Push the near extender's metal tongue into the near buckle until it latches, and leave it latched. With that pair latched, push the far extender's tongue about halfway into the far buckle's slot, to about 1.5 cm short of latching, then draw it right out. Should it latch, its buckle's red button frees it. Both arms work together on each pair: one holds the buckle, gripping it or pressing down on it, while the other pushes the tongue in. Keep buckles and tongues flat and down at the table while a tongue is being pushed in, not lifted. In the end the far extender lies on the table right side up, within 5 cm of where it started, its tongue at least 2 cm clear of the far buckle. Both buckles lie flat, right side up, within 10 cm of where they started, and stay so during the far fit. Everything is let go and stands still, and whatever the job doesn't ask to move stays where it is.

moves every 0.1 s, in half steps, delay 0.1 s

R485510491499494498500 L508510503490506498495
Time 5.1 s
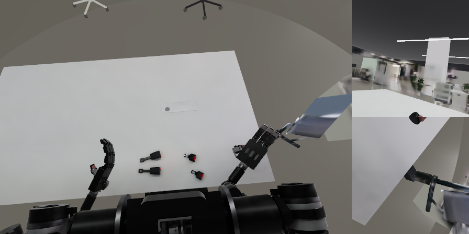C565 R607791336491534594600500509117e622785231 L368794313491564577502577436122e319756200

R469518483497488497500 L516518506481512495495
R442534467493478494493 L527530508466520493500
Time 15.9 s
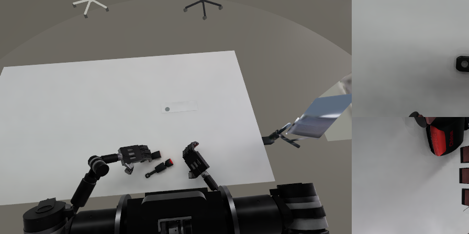C565 R526852330439576522520488597073e604785225 L422837314547562437489433426117e354781240

R500502509500500500492 L556500493500482500500
R500502509500500500490 L556500499500486500500
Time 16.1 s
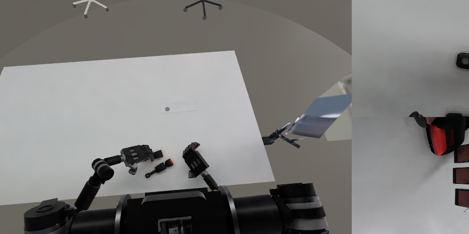C565 R526852331439576522520488597064e604785225 L427837313552562441495433426117e360783237

R501502506500500500488 L541502504500494500500
R500502504500500500487 L525504507
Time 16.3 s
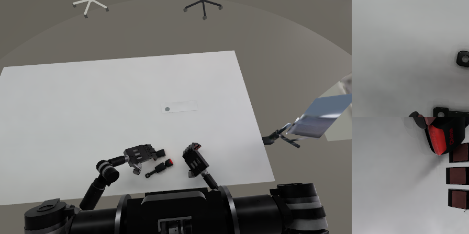C565 R526853331439576522520488597052e604785226 L433837313554562443498433426117e365785236

R499502503500500500493 L508508508500502500500
R500500500500500500491 L495512504500506500500
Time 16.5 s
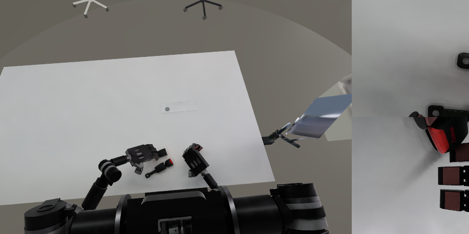C565 R526853332439576522520488597042e603785227 L435838314554562443498433426117e366785237

R500496500 L494510501e484496507
R500492500 L496508500
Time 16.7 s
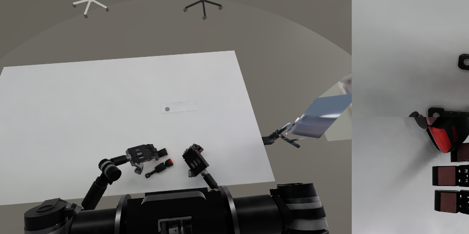C565 R526853332439576522520488597037e603785227 L434839314553562442496433426117e365785238

R500488500 L497506499
R500484500
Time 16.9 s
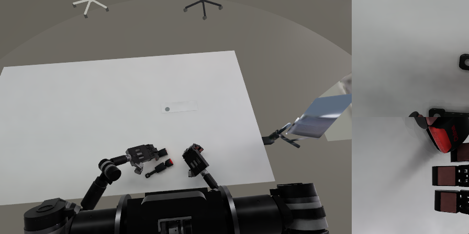C565 R526852332439576522520488597037e603785226 L434839314553562442496433426117e364785239

R502490499
hold
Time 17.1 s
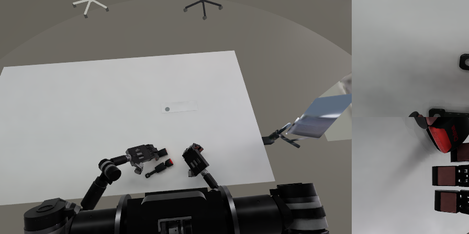C565 R526850332439576522520488597037e603785225 L434840314553562442496433426117e364785239

hold
hold
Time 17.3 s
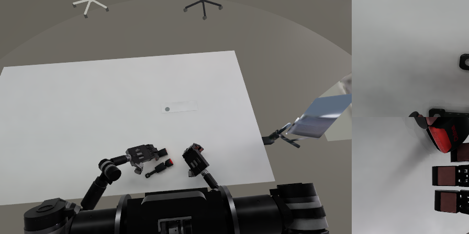C565 R526850332439576522520488597037e604785225 L434840314553562442496433426117e364785239

R486502517500492500500
R471502533500484500500
R447502563502472499500
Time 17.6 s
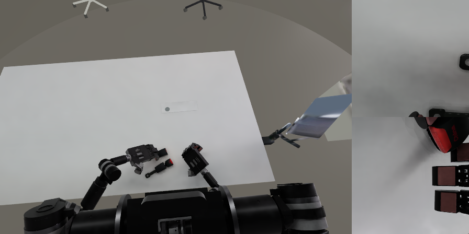C565 R524850334438576519516488598037e605786230 L434840314553562442496433426117e364785239

R428504584502460499500
R423500593504458498500
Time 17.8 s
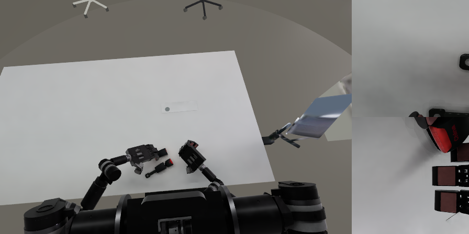C565 R517851340435576510503489599037e607787243 L434840314553562442496433426117e364785239

R422500587504460498500
R424502546504476498500
